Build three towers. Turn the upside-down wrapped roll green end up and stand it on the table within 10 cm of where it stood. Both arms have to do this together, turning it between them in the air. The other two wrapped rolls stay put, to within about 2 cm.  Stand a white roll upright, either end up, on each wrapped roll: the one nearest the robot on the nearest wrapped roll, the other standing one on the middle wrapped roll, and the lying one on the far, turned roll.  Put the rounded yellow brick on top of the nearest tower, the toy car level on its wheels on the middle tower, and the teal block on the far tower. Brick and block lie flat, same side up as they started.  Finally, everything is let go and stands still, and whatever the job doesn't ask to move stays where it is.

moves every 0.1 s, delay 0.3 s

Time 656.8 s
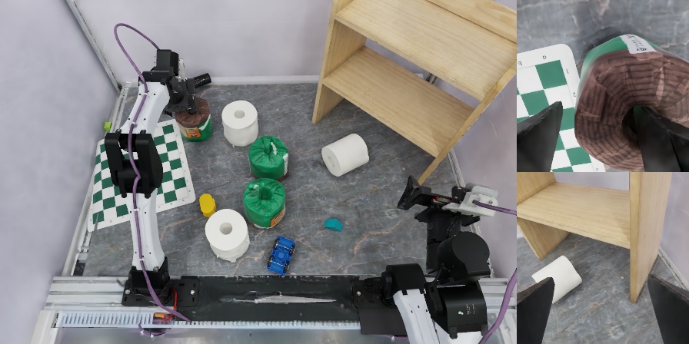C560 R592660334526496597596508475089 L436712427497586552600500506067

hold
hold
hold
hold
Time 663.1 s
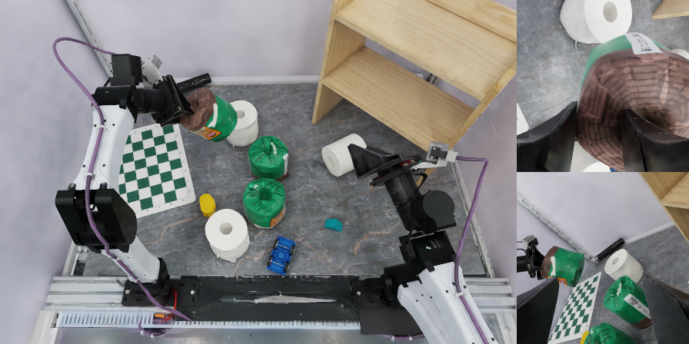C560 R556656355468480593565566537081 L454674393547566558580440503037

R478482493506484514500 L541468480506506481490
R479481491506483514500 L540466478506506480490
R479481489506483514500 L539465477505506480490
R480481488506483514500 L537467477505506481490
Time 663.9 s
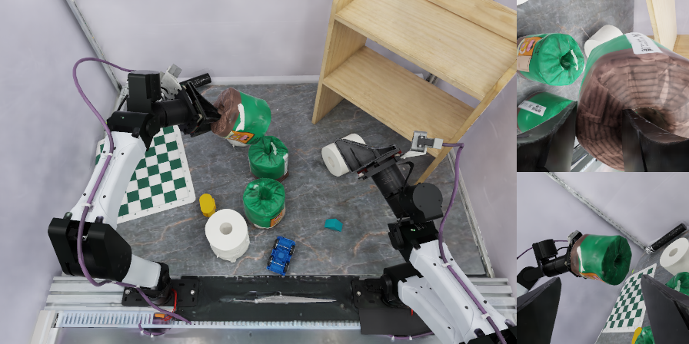C560 R545652356451468582535578551076 L476664380571545554556417497037

R485483483505485512494 L523466478505505483490
R487484484504486511500 L518469482505504485490
R491484484505488509500 L515472485505504487490
R493486486504490507500 L512476488505503490490
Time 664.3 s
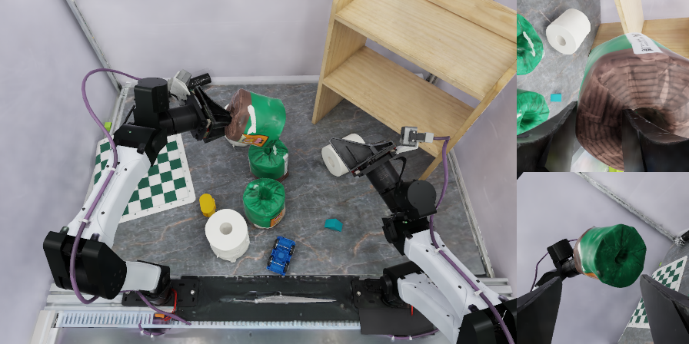C560 R540650356444463574517582554071 L486657372581531550539408494037

R492487486504490507500 L510479489504503492490
R492489486503490507500 L508482490504502493490
R491490487503489508500 L506483491504502493490
R492489487503489508500 L505484491505502494490
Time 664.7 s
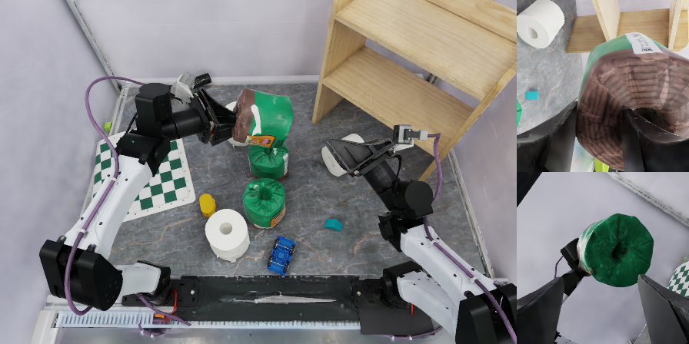C560 R538647354441457569506582557071 L490653368584523548530405493037

R493490487503491507500 L504485492505502495490
R494490486503491506500 L504486494505501496490
R494489486503491506500 L503489495505501497490
R496491488503493505500 L502490497505501498490
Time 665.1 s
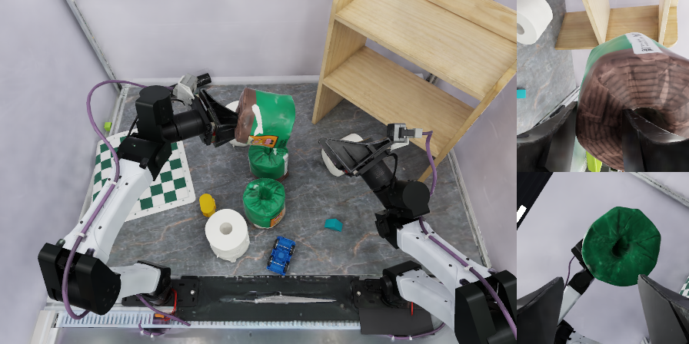C560 R536646353439454565497583556071 L491651367586520547526404493037

R496494491502495503500 L501492498505500499490
R498494491503496502500 L500492498505500499490
R499495492503497501500 L500492498505500499490
R499496493502497501500 L500492498504500499490
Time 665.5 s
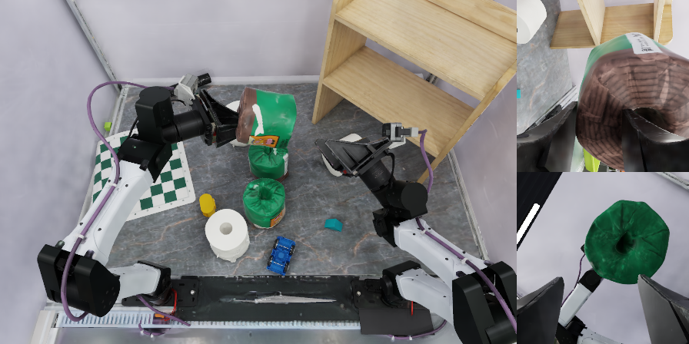C560 R535644351438451561490582556071 L492650366586518547524403493037

R499496494 L501494499503500499490
R499497495 L501498500
R499498497
R500498497
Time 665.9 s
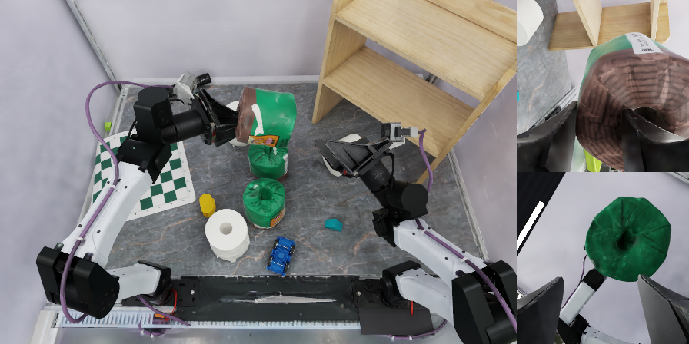C560 R535644350437450559488581557071 L492648365587515547523403489037

R500499498
hold
hold
hold
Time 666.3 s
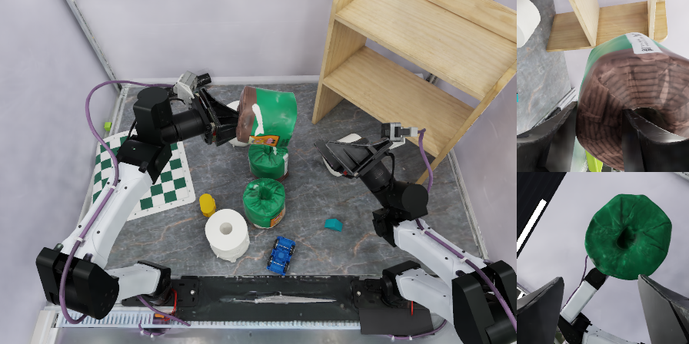C560 R535643350437449558487581557071 L492648365587514547523403488037

R497498502
R494496504
R486490510
R480485517
R476480524500503500500
R476479527500505500500
R485485523499506500500
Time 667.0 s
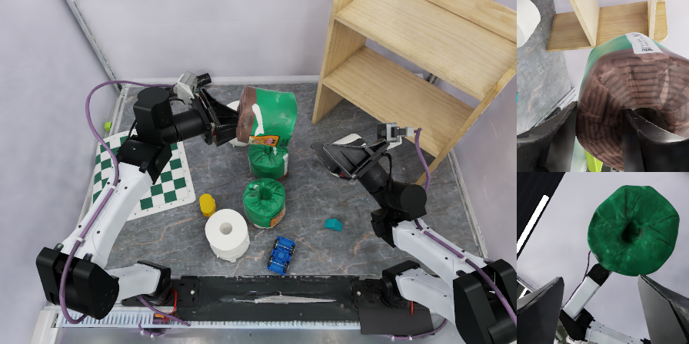C560 R530642349434449555484581557071 L492648365587515547522403488037

R486488521499507499500
R487491519499507499500
R484490518499506499500
R489493517499506499500
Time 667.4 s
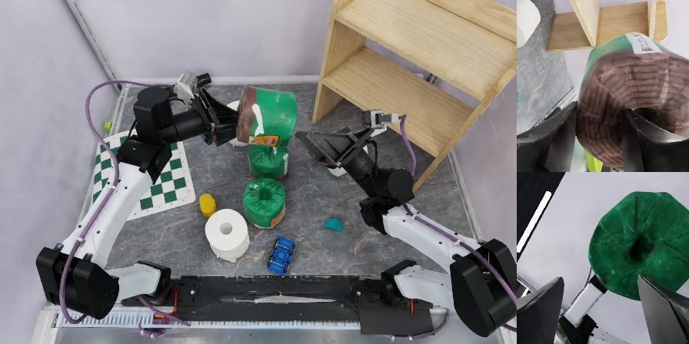C560 R524637352434448554484580557071 L492648365587515547523403488037

R491494516499506499500
R491493513500504499500 L501500498
R489492513500504499500 L501500497
R488492512 L502500496
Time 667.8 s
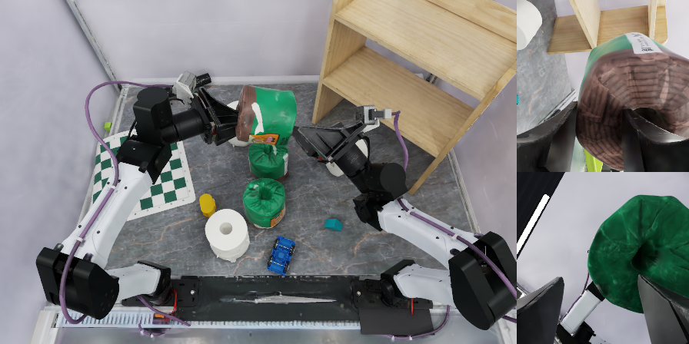C560 R520636354435448555485581557071 L491648366586515549523403489037

R488492510 L503501494500504501490
R487491508 L504501493500504501490
R487490508 L506502491499505501490
R488490506 L507502490499506501490
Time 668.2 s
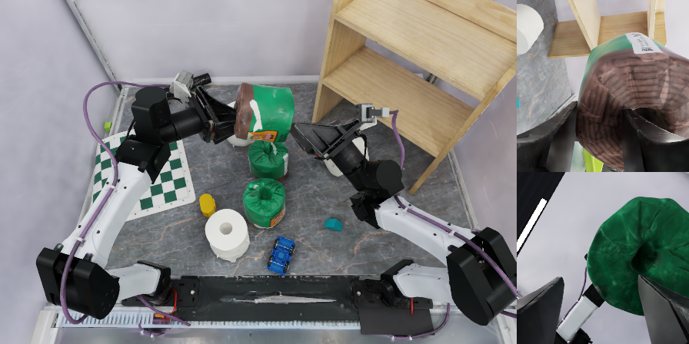C560 R519635357437448558487581557071 L490647368585514551523403490037

R489491504 L507502489499506501490
R490491502 L508502488499507501490
R490491501 L509502487499507501490
R490491501 L508502487499507501490
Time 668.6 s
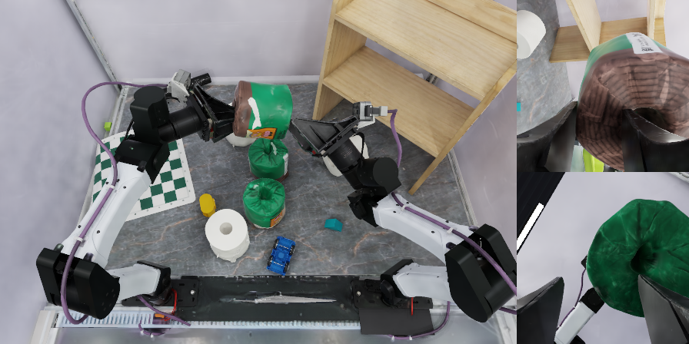C560 R518635358438449560488581557071 L489647369583514553523403490037

R490491501 L508502487499507501490
R490491501 L508502487499507501490
R490491501 L508502487499507501490
R490491501501498499460 L509502487499508501490
R490491500501498499460 L509502487499508501490
R490489499502497500460 L508502488499507501490
R492484495504497502462 L508504490499506501490
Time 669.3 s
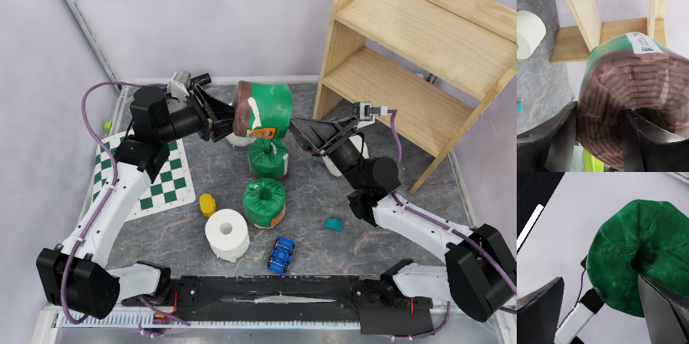C560 R518636359438450560489582556059 L489647369584514553523403490037

R492484495504497502463 L508504490499506501490
R492484495504497501463 L508504490499506501490
R492484495504497501490 L508504490499506501490
R492484495503497502490 L508504490499506501490
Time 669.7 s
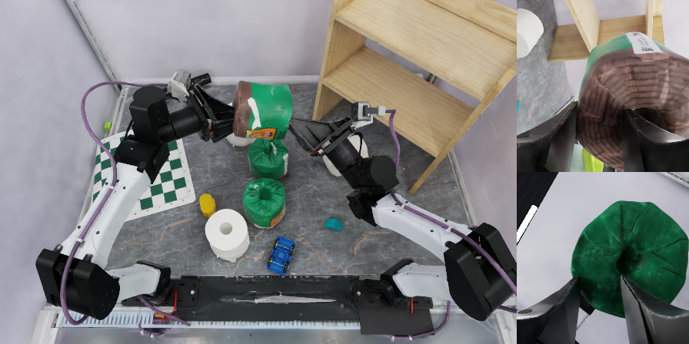C560 R518637360438452562491583555038 L489647368584514552522403489037

R492484495503496502490 L508504490499506501490
R492484495503497502490 L508504490499506501490
R491483495503497499490 L508505490499506499490
R491482495503496496490 L509506490499506496490
R489479495503496490490 L511509490498506490490
R488478495502496485490 L512512489498507485490
R486477494502495480490 L514513489498507481490
R486477493502494479490 L516512489499508481490
R487479492502494483490 L516509488500508485490
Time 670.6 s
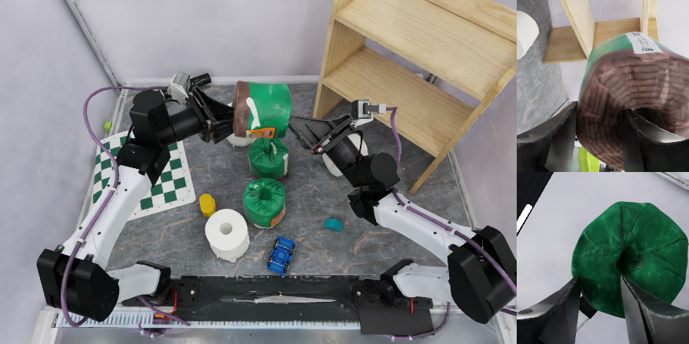C560 R517636361436455563495583555038 L489648368584509554517402490037

R488479491503494484490 L518508488501508486490
R489481491502494484490 L519510489501509486490
R490483491502494486490 L519510489501509488490
R490485491501494488490 L518509489501508490490
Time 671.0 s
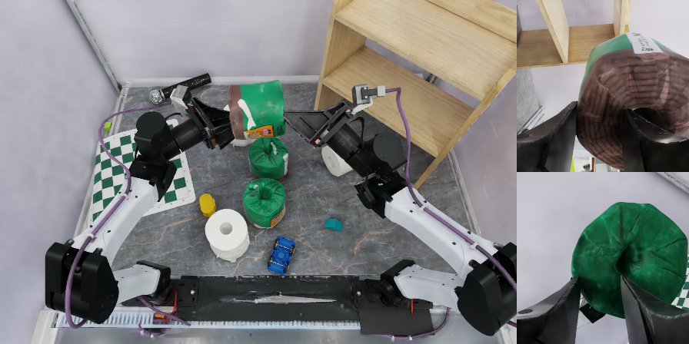C560 R515633361429469563511584553038 L490650368583493555497400491037

R491485490502494491490 L518508488502508493490
R491486489502493494490 L516506487503507496490
R492487489502493497490 L515505488503507499490
R492488489502493499490 L513505488503507501490
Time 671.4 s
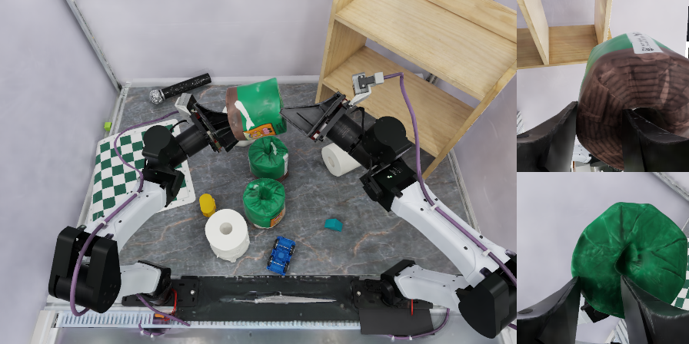C560 R513631362425481564523582552038 L491652369582481555482402493037

R492488489502493500490 L513505489503507502490
R492489490502493501490 L513506489503507503490
R492489490502493501490 L513506489503507503490
R492489490502493501490 L513506489503507503490
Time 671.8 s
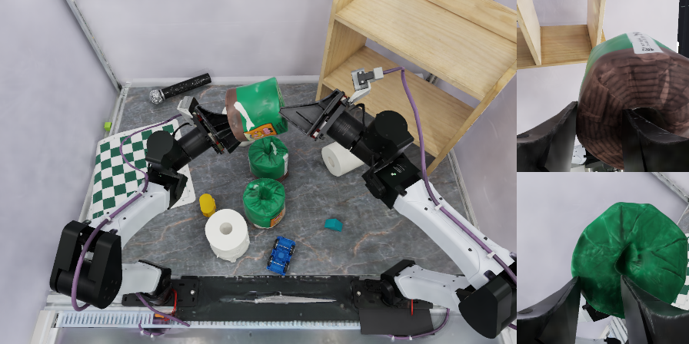C560 R513631361424484564527581552038 L492652368581478554478403493037

R492489490502493501490 L513506489503507503490
R493489490502493501490 L513506489503507503490
R494489490502493501490 L513506489503507503490
R496489490502493501490 L513506489503507503490
R498488490502493501490 L513506489503507503490
R501488490502493501514 L512506489503507503490
R503488490502493501513 L512506490503507503490
R504490492500494500539 L512505489503507503490
R508493498500496499518 L509503492503505502490
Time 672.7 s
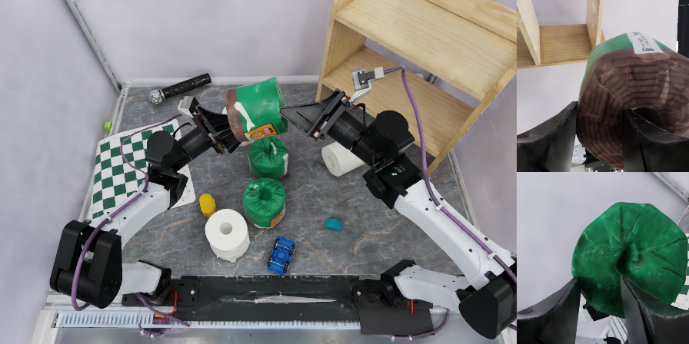C560 R514630361424483563526580553032 L492652368581478554478403493037

R507494501499498499512 L507503493503504502490
R508495504499499499506 L504500495503503502490
R508493504499500500506 L502499496503502501490
R509491504 L500498499
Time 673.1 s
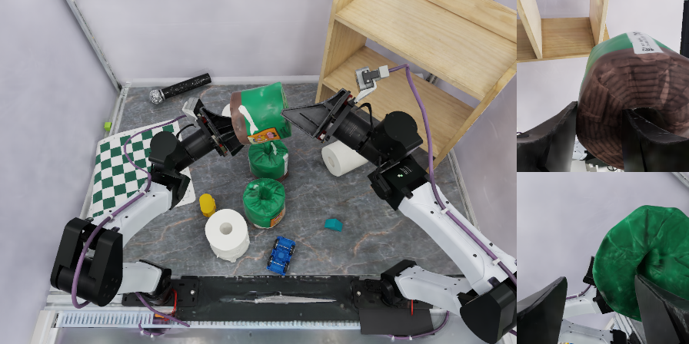C560 R515628358421481558522580556065 L495654367583479551479402494037

R511490505 L494497509500495498490
R512488505 L493498511499494498490
R513486505 L494498511498494498490
R510487504 L495499509498495499490
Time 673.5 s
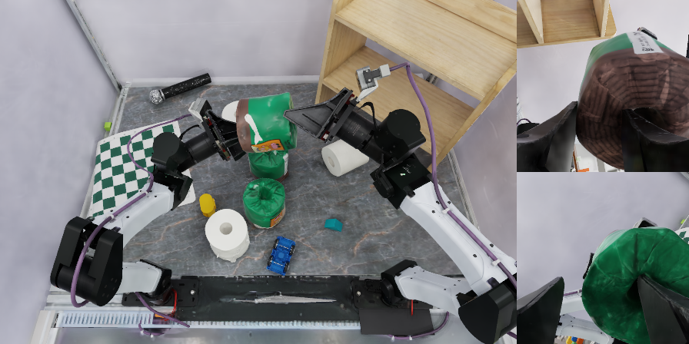C560 R516629358419483557522581555071 L497654362588479543481402491037

R508487502 L495499509498495499490
R506489501 L496499508498496499490
R506489501 L497499506498497499490
R506489502 L498500503
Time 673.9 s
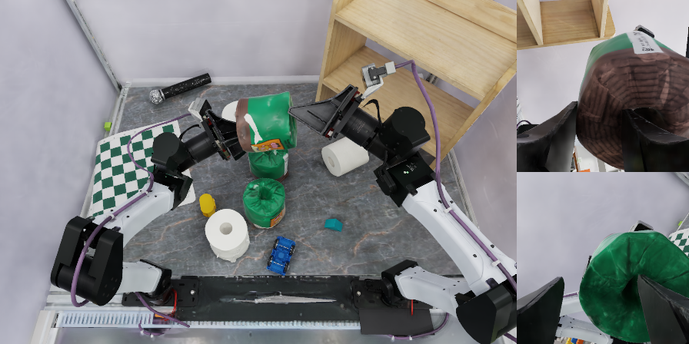C560 R518628359420483557522581555071 L497654363587478545480402491037

R506489502
R505490502
R503494501
hold
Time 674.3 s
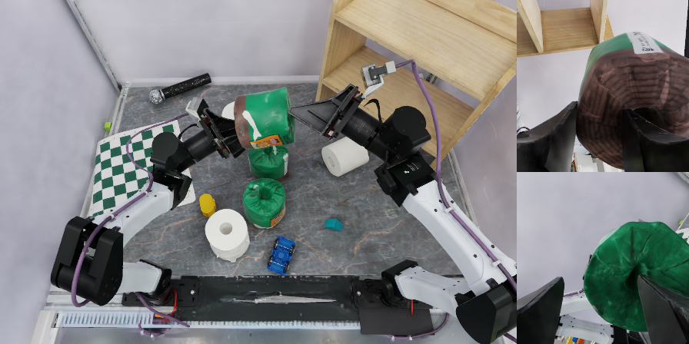C560 R518627359420483557522581555071 L496653365585478547480402490037

hold
hold
hold
hold
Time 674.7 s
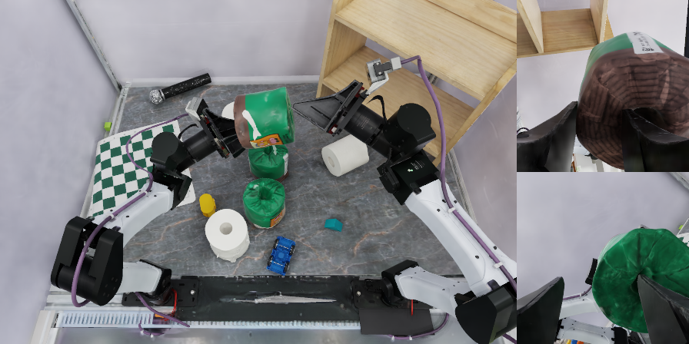C560 R519625359420482558522580555071 L496654365585478548480402491037

hold
R500501499
R499502499
R499505498
R498508497
R498509498
R497512498
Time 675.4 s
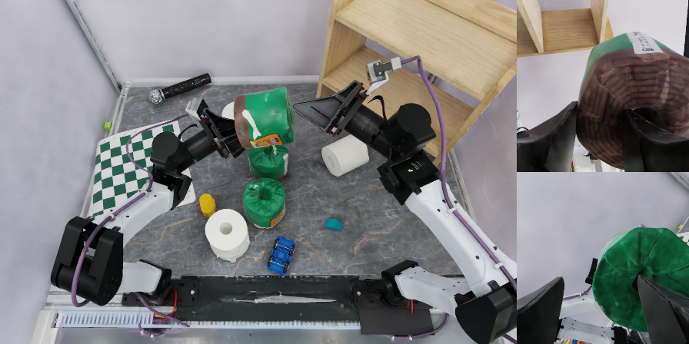C560 R519625359420482558522580555071 L496654365585479548480402492037

R497515500
R496515500
R497513501
R497510500
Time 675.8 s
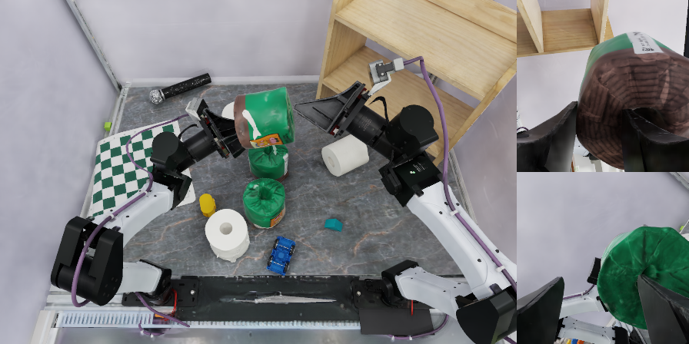C560 R520624358421481558522580556071 L496654365585479548480402492037

R497510500
R497510500
R497510501
R497509501
R497504500
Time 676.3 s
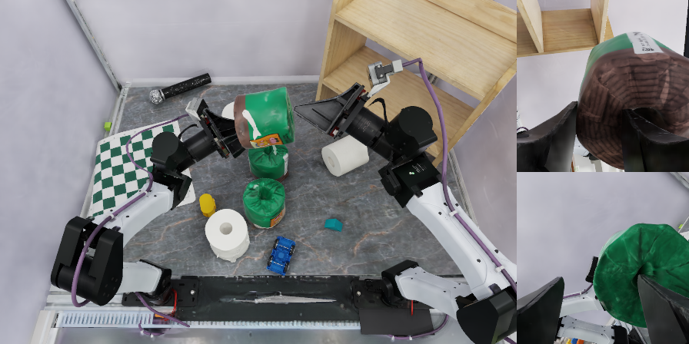C560 R520626358421482558522580556071 L496654365585479548480402492037

R498501500
hold
R500501502
R500501502
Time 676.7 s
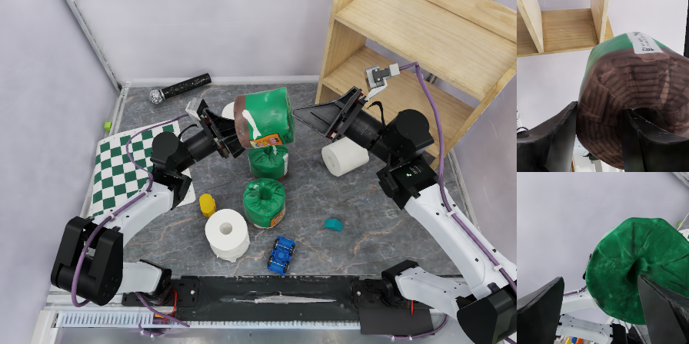C560 R519628358420482557522580555071 L496654365585479548480402492037

R500502502
R500502501
hold
hold
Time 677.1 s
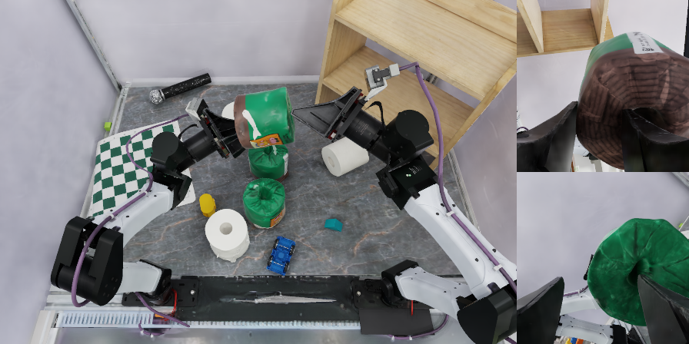C560 R519628358420482558522580556071 L496654365585479548480402492037

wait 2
R497502501
R495502501
R492502502
R491503503
R491502504
R492500504
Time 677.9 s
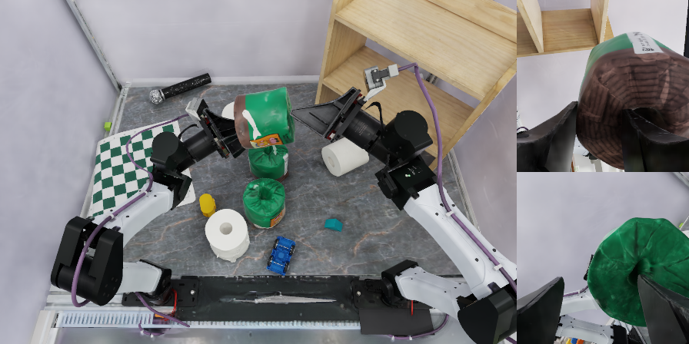C560 R518628358420482557521581555071 L496654365585479548480402492037

R492498504
R492497504
R491495503
R491495502
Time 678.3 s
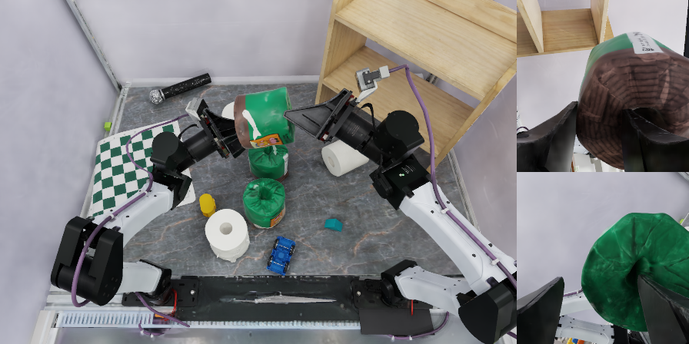C560 R515630358420484558522582554071 L496654365585479548480402492037

R490495502
R490495501
R492495500
R494494499
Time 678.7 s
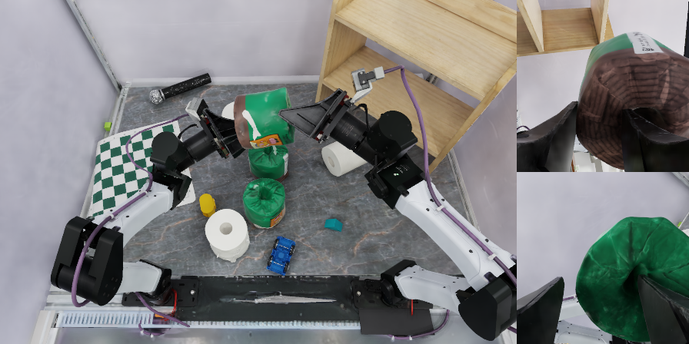C560 R513630360421483559523581554071 L496654365585479547480402492037

R495493498
R495494497502497499500
R496493497502497499500
R496493497501497499500
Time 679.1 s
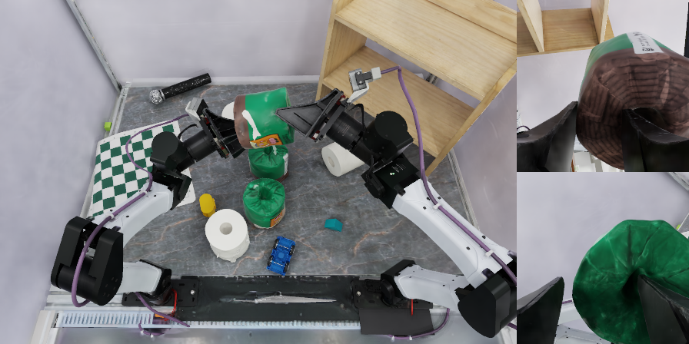C560 R512631360422483560523581554071 L496654365585479548480402492037

R496494497
R497494496
R498495495
R499498496
R500501498
